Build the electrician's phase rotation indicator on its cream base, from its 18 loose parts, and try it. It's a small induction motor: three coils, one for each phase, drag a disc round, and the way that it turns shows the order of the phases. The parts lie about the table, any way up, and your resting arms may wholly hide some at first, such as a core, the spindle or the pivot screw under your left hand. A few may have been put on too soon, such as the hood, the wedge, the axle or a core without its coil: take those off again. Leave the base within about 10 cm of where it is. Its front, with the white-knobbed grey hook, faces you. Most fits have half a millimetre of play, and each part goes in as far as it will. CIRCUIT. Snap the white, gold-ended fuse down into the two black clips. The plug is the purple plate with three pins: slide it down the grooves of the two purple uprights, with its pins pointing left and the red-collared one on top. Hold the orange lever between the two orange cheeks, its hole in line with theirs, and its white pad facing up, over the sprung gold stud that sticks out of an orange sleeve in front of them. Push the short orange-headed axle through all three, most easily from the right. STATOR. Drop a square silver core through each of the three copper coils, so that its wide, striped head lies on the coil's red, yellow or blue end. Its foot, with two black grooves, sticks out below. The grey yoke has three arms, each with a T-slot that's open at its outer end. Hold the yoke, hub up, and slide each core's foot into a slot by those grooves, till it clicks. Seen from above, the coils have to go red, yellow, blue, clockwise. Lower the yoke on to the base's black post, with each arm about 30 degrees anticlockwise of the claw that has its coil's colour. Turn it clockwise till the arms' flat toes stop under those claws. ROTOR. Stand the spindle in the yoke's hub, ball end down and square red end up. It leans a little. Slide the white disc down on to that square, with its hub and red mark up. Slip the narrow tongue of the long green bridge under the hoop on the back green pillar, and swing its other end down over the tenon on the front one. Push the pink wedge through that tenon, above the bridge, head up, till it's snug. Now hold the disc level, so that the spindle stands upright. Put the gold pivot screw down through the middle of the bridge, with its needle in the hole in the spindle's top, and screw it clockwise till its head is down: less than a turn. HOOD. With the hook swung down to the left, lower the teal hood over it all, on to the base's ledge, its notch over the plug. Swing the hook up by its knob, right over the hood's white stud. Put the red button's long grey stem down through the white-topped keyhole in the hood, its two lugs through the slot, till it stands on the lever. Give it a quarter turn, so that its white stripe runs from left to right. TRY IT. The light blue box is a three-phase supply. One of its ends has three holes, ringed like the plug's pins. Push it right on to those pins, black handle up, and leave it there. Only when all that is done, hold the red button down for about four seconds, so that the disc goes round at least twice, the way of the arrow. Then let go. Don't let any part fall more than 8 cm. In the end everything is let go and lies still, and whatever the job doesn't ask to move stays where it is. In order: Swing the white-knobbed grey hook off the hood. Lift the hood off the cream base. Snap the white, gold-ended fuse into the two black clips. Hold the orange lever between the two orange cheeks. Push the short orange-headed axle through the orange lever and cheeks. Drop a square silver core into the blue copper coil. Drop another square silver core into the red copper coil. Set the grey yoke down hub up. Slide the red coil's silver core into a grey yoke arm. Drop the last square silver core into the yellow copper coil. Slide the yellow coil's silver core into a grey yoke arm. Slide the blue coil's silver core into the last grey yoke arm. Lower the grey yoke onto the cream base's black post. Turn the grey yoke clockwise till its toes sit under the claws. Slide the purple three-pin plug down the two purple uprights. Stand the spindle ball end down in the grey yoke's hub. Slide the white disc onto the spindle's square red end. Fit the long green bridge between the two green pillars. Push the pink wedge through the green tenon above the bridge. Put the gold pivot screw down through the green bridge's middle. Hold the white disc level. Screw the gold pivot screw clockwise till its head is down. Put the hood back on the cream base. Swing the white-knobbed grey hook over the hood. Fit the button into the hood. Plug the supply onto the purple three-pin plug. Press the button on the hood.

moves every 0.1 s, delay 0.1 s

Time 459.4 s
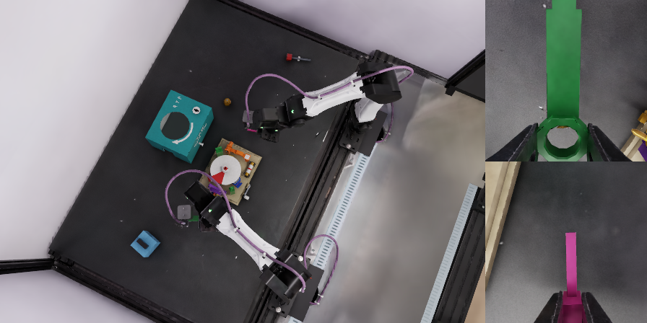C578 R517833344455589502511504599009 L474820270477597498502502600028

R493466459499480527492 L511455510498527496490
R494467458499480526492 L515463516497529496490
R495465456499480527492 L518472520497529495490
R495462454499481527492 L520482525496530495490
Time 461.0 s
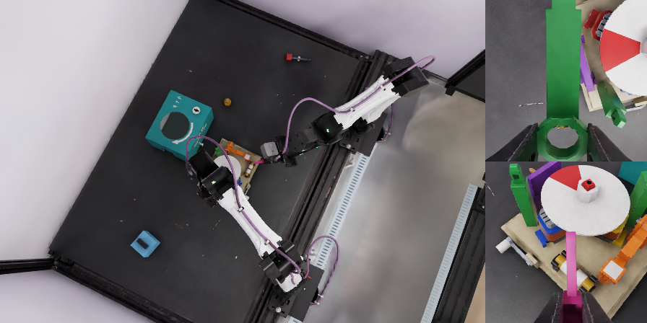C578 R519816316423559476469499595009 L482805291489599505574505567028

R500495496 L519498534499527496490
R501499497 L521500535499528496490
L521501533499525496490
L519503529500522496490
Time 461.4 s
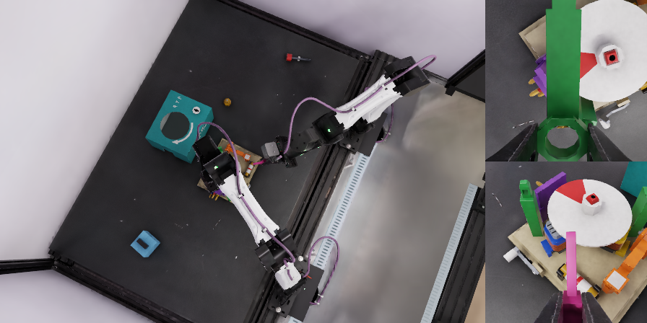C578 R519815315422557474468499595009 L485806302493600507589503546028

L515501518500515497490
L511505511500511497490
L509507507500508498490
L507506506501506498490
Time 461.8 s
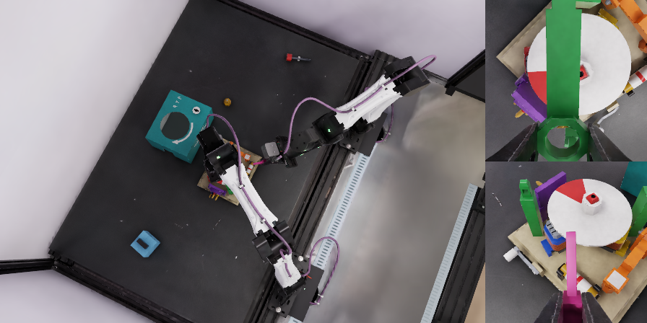C578 R519815315422558474468499595009 L487808306496600506593502536028

L508510505500504498490
L508513504500503498490
L507514504
L506513505
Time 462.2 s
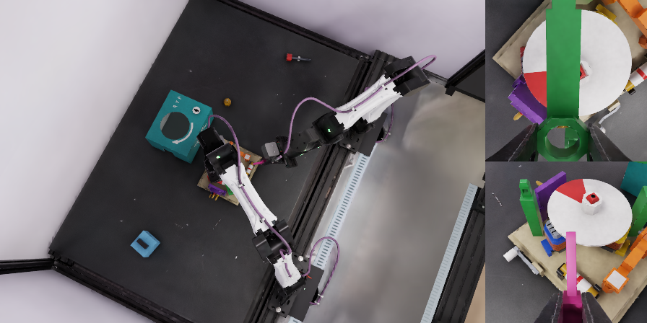C578 R519815315422558474468499595009 L488810305497600505594501534028

L506511507502502499490
L506510507
L506508506
L506505506
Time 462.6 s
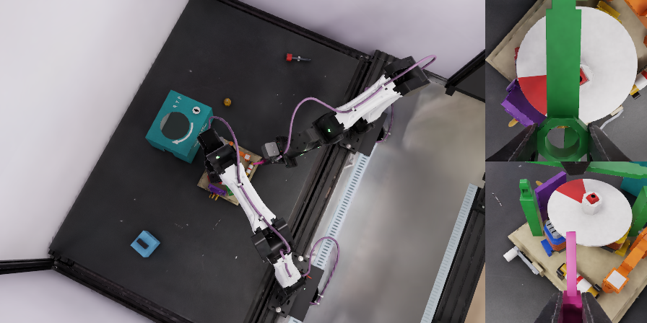C578 R519815315422558474468499595009 L488814305497600505594501534028

L506502506
L506500506
L506499505
L506500504
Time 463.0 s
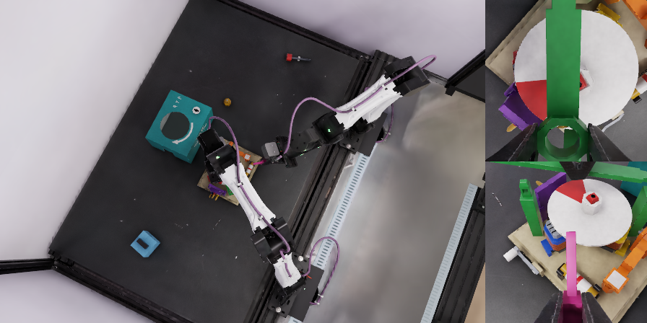C578 R519815315422558474468499595009 L488815306497600506594501533028

L505500502
L502499501
L500498500
L499497500
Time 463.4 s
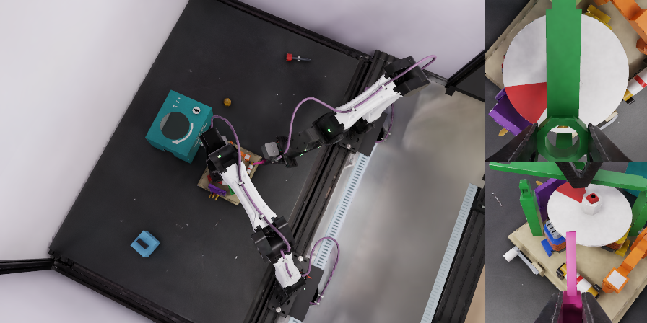C578 R519815315422558474468499595009 L489816307499600506595499532028

L499497500
L499497500
L499497500
L499497500
L499497500
L499497500
L499497500
L499497500
L499497500
L499497500
L499497500
L500497500
L500497500
L500497500
L499497500
L500497500
L500500500
L500502501
L500504501
L499506501
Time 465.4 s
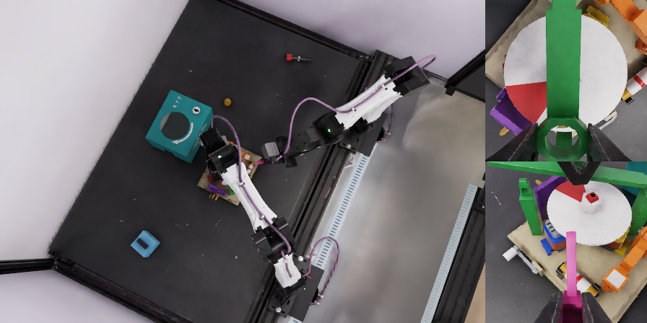C578 R519815315423558474468499595009 L489815307498600507595500532028

L499507502
L499508502
L499508503
L499507503
L499508504500500500490
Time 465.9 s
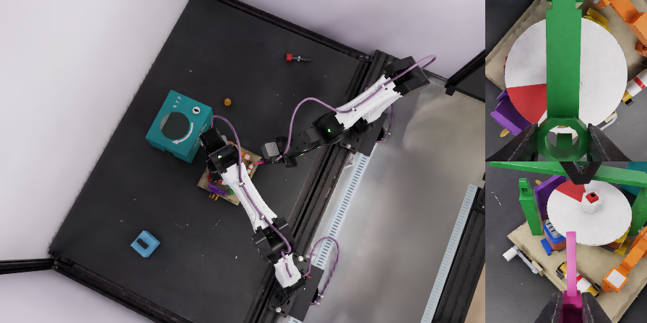C578 R519815315423558474468499595009 L489815307498600507595500532028

L498508505
L498509506501500501490
L498509507
L498510508502500501490
L498511508
L499511506
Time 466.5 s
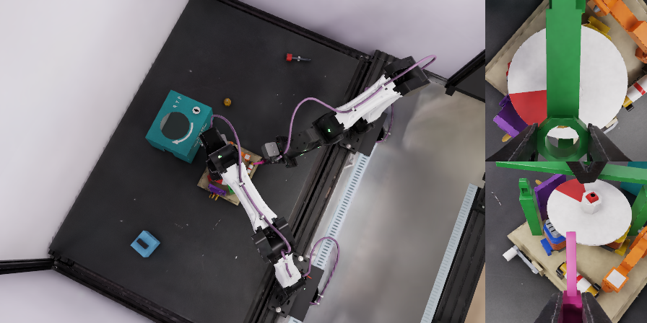C578 R519815315423558474468499595009 L488815309496599510595500532028

L500511504
L501511503
L501511502
L501511502
L501511502
L501511502
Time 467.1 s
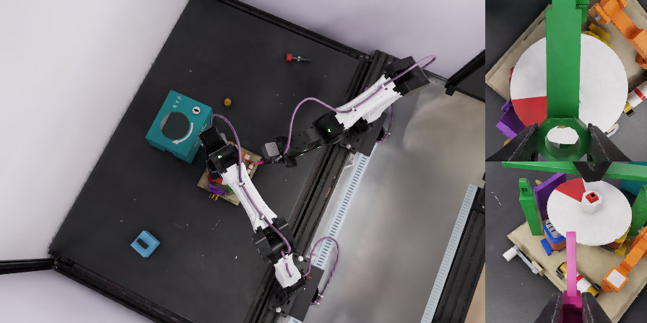C578 R519815315423558474468499595009 L488815309496599511595501532028

L502511501
L502511499
L502511498
L501509498
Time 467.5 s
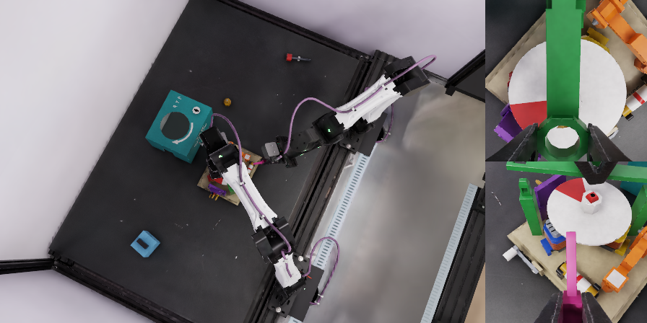C578 R519815315423558474468499595009 L488816310496599511595501532028

L500507499
L500500500500500500490
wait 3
L500499499499500499490
L501497497498499498490
L501496494497499498490
L502495491496499497490
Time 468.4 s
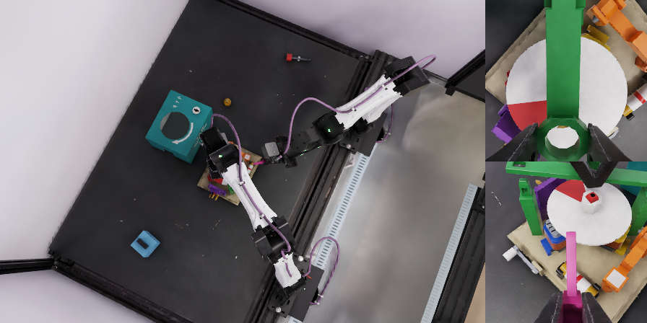C578 R519815315423558474468499595009 L488816310496599511595501532028

L503495489496499498490
L503495488497499498490
L504497488497500498490
L503499488497499498490
L504501489497500498490
L504503489497499498490
L504504490497499498490
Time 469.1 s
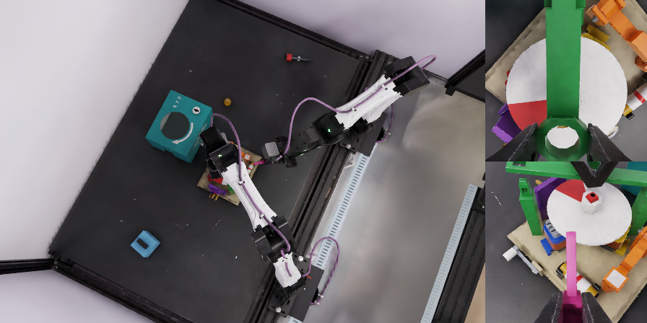C578 R519815315423558474468499595009 L488816310496599510595500531028

L504505490496499498490
L504505490496500498490
L504505489496500498490
L503505489496499498490
L504505488496499497490
L504505488495499497490
L504505488495500497490
L505505489496500497490
L504504490496500498490
L504504490496499498490
L502498495497500499490
L500492500499500500490
L500489499498500499490
L499486499
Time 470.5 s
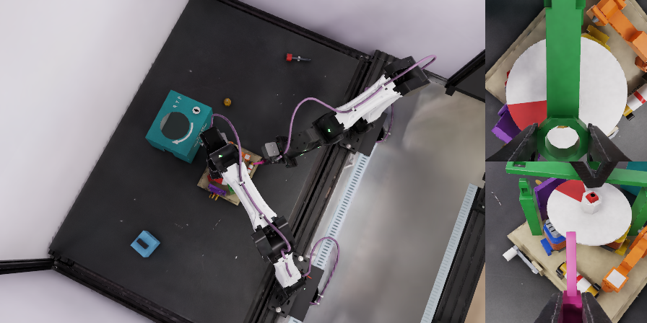C578 R519815315423558474468499595009 L488816310496599510595500531028

L499486498498500499490
L499486498
L499487496499500500490
L500488495
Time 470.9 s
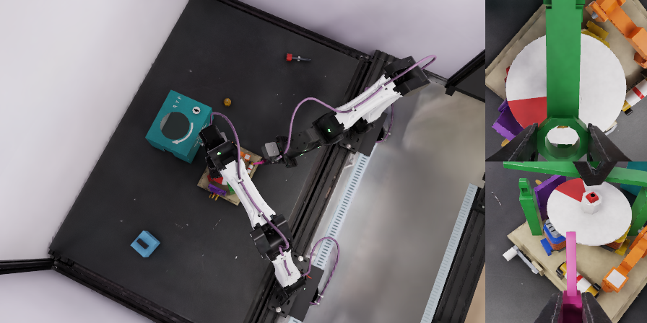C578 R519815315423558474468499595009 L488815310498600507595500531028

L500490495
L501491493
L501492492
L502493490
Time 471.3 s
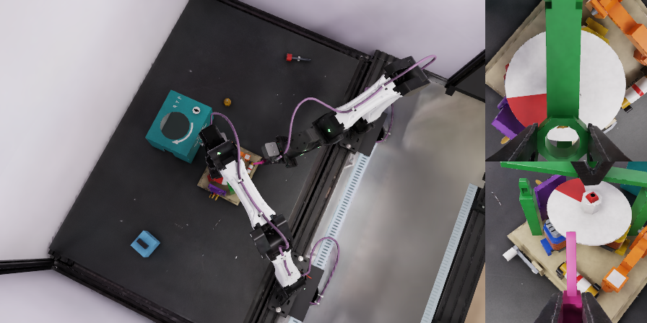C578 R519815315423558474468499595009 L489815309498600507595500531028

L502492491
L502492491
L502492491
L502492491
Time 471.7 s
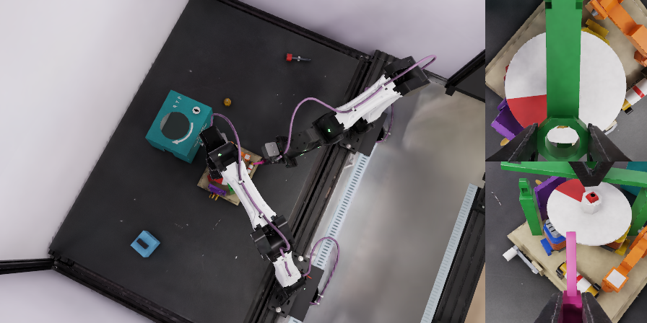C578 R519815315423558474468499595009 L489815309497600508595500531028

L502492491
L502491491
L502492491
L502492492
L501492494
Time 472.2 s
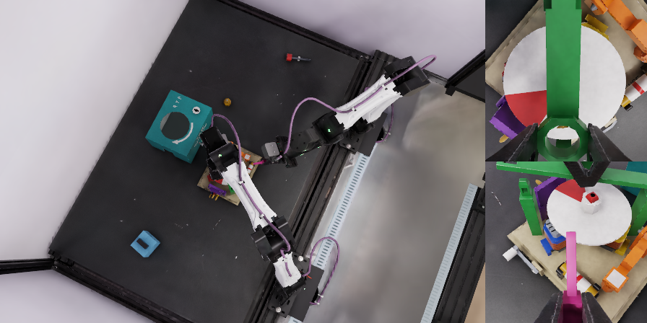C578 R519815315423558474468499595009 L490816307499600506595499531028

L498492499
L496491504503500503490
L495492505503499503490
L496495506503500502490
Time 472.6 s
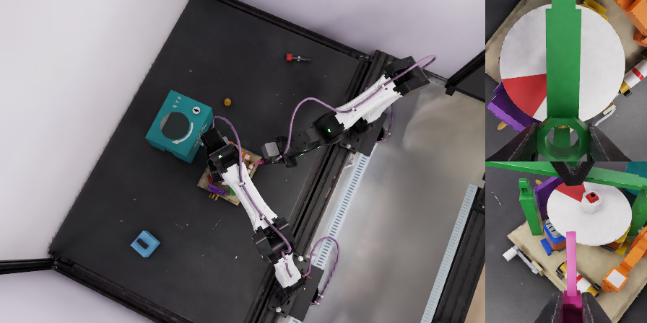C578 R519815315423558474468499595009 L490814306499600505595499531028

L496497506503500502490
L496497505
L497497504
L497497504
L498498504
L498498504
L498498503
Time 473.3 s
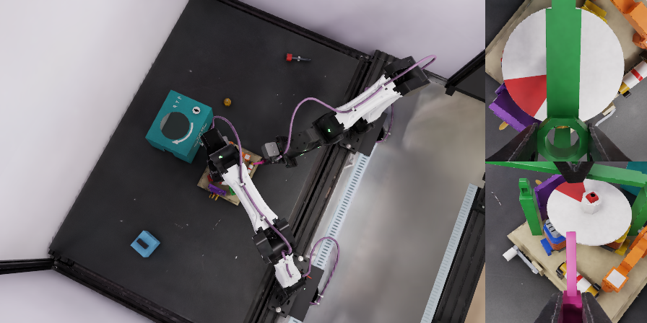C578 R519815315423558474468499595009 L490814306498600506595500531028

L499498502
L499499501
hold
hold
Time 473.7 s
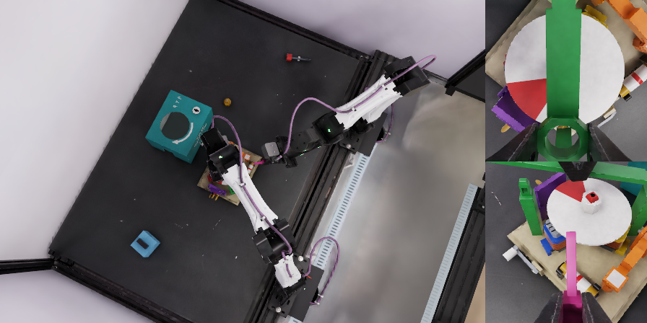C578 R519815315423558474468499595009 L490814307498600507595500531028

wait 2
L500502500499499499490
L500504500
L500507500
L500512499
L500512499
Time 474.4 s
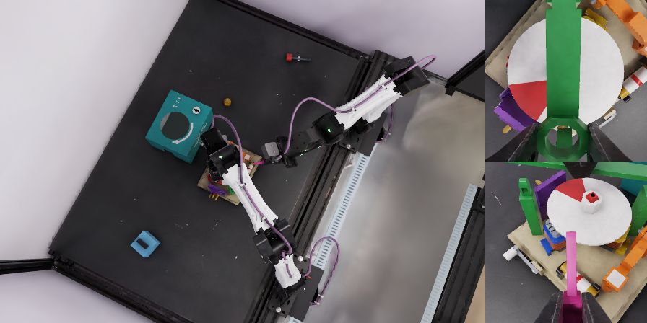C578 R519815315423558474468499595009 L489813307497600508595500531028

L501514498
L502516497497499498490
L503516496497499497490
L503517496496499497490
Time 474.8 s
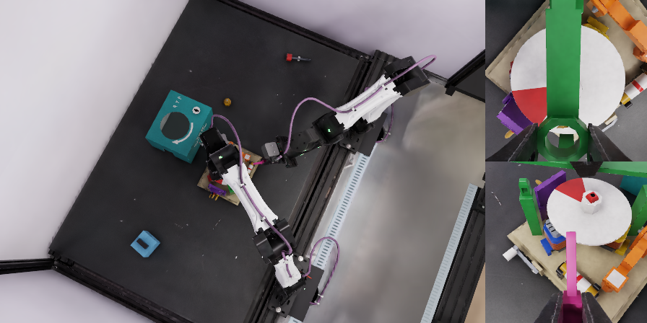C578 R519815315423558474468499595009 L489813308496599510595501531028

L504516495496499497490
L504516495496499497490
L504516495496499497490
L504516495496499497490
L504514495496499497490
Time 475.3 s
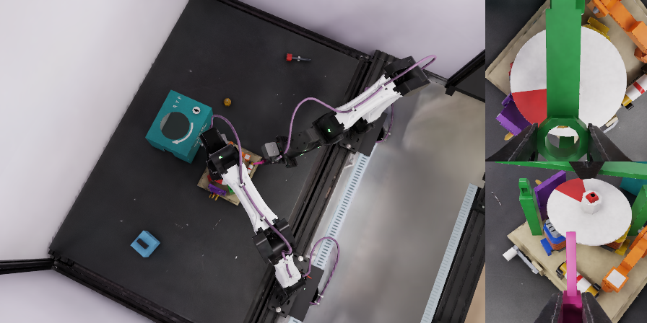C578 R519815315423558474468499595009 L489815308497600509595500531028

L503510498498500498490
L501507499
L501506500
L500504500
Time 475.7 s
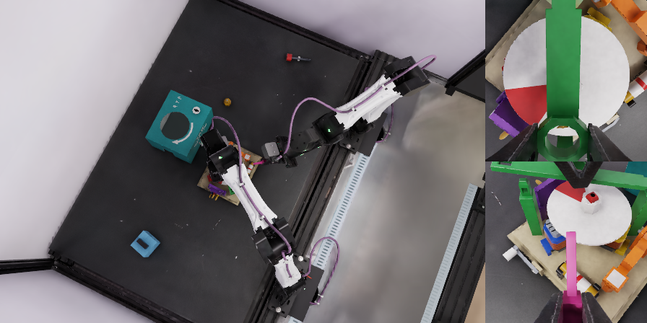C578 R519815315423558474468499595009 L489816307497600508595500531028

L500504500
L500504500
L500503500
L500503500
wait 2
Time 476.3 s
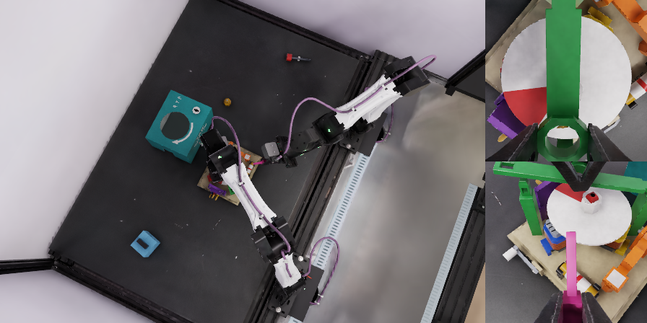C578 R519815315423558474468499595009 L489817307498600507595500531028

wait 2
L501499501
L502500502
L501500503
L501500504
L501500505
L500499506
L500499508
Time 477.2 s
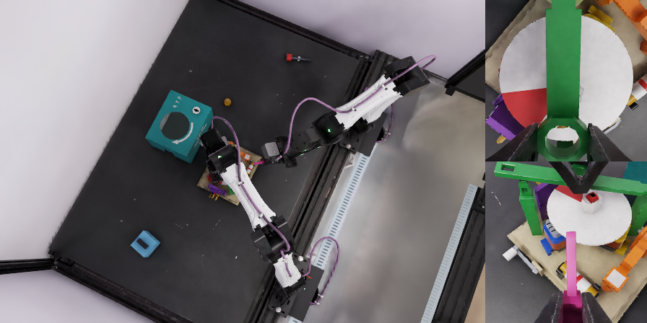C578 R519815315423558474468499595009 L489818307498600506595500531028

L500499509502500501490
L500500509
L500501510503500501490
L500500509503500501490
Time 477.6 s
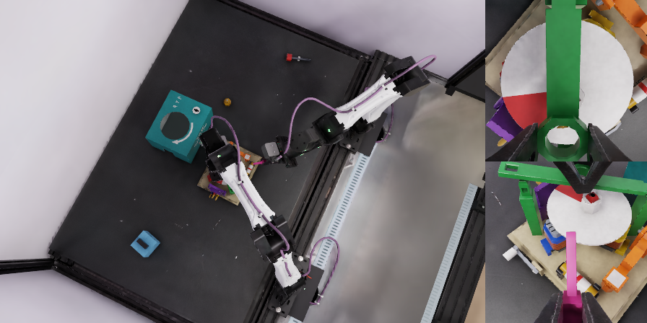C578 R519815315423558474468499595009 L489818308498600507595500532028

L500500508
L500500507
L500500507
L501500506
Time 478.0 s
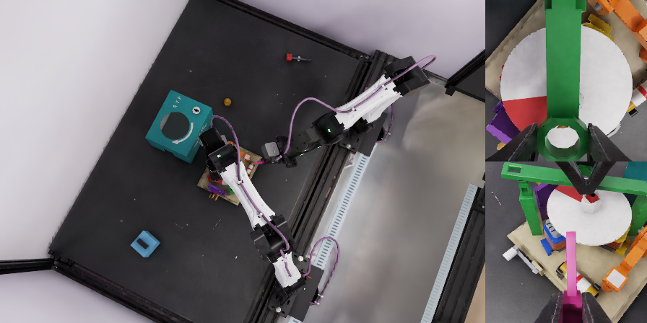C578 R519815315423558474468499595009 L489818308498600508595499532028

L501500506
L500500505
L499500504
L499500503
hold
